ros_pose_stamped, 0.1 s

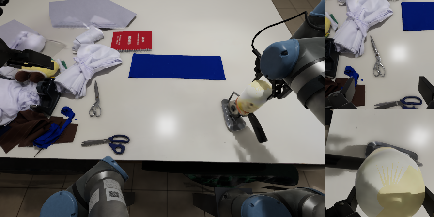R 419 -383 270, -2 0 -100, 94 33 -2, 84. L 375 362 444, 51 2 -86, -1 -100 -3, 87. Camera 68 -7 765, 47 2 -88, 2 -100 -1
right_pose: {position: {x: 0.4189, y: -0.3832, z: 0.2695}, orientation: {x: -0.580, y: -0.814, z: 0.006, w: 0.008}}
right_gripper: {position: 0.0835}
left_pose: {position: {x: 0.3746, y: 0.3617, z: 0.4436}, orientation: {x: -0.965, y: 0.008, z: -0.262, w: 0.011}}
left_gripper: {position: 0.0872}

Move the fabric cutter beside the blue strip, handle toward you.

right_pose: {position: {x: 0.4294, y: -0.4287, z: 0.2739}, orientation: {x: -0.649, y: -0.760, z: -0.003, w: 0.004}}
right_gripper: {position: 0.0434}
